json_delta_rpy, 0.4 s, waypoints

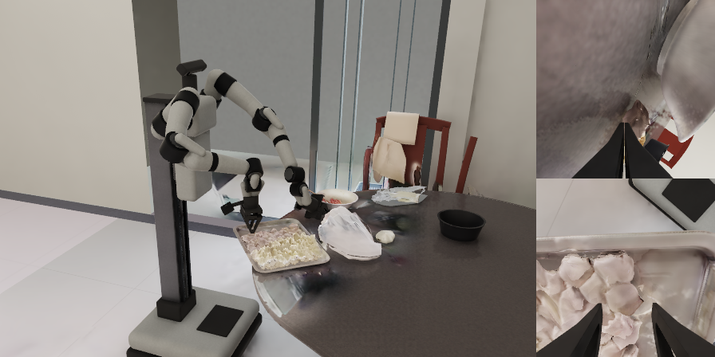R 307 -176 39, 0 0 -100, -58 82 0, 39. L 541 82 22, 55 61 -58, 11 63 77, 0. Camera 906 -1659 820, -32 88 -34, 94 34 0

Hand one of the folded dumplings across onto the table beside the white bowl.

{"right": {"position": {"x": 0.3, "y": -0.8, "z": 0.3}, "rotation": {"roll": -0.1, "pitch": -0.2, "yaw": -0.3}, "grip": 0.45}, "left": {"position": {"x": 2.7, "y": -2.4, "z": -10.0}, "rotation": {"roll": -0.5, "pitch": -0.1, "yaw": -0.2}}}
